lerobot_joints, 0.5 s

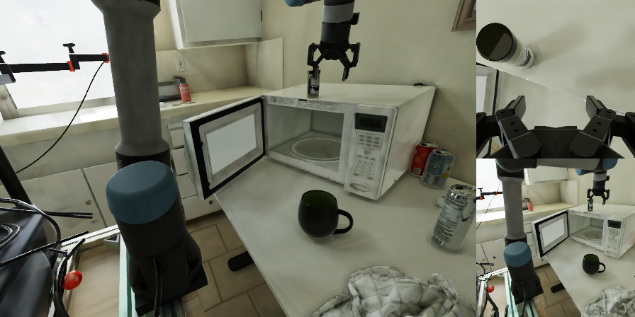R joints -182 -81 87 -105 -77 -34, 598 165 385, 17 22 -96, 55 -83 -9, 76. Camera 28 -392 469, 35 84 -42, 90 -42 -9
{"j1.pos": -182.4, "j2.pos": -81.4, "j3.pos": 87.3, "j4.pos": -105.2, "j5.pos": -76.9, "j6.pos": -34.3, "grip.pos": 89}

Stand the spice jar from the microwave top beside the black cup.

{"j1.pos": -170.9, "j2.pos": -78.5, "j3.pos": 79.1, "j4.pos": -107.5, "j5.pos": -83.7, "j6.pos": -20.0, "grip.pos": 89}
